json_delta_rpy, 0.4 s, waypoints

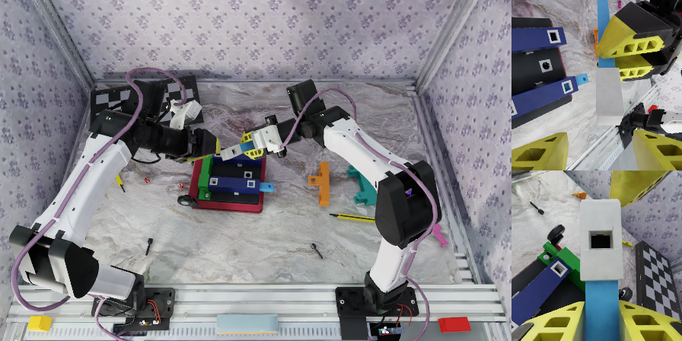R 325 21 225, -9 91 -40, 75 33 58, 19. L 281 101 269, 17 -75 -64, -24 -66 71, 41. Camera -170 -2 953, 50 0 -86, 0 -100 0

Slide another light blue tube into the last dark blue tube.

{"right": {"position": {"x": -0.1, "y": 0.2, "z": 2.6}, "rotation": {"roll": 0.2, "pitch": -0.3, "yaw": 0.0}, "grip": 0.06}, "left": {"position": {"x": -5.6, "y": 3.3, "z": 12.1}, "rotation": {"roll": -0.1, "pitch": -1.1, "yaw": -0.3}, "grip": 0.45}}
